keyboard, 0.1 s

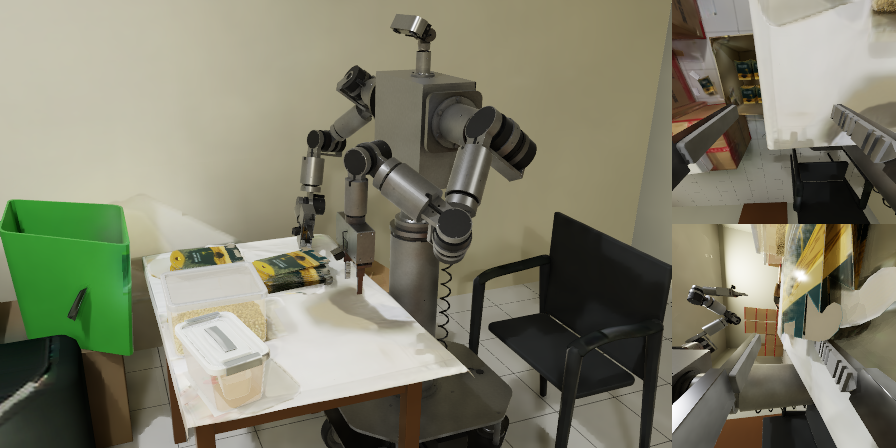R -87 832 2095, 18 15 -97, -14 98 12, 46. L 41 657 1406, -2 100 0, -31 -1 95, 78. Camera 908, 0 34 94, 100 0 0

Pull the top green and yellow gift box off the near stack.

R> x19 L> x1
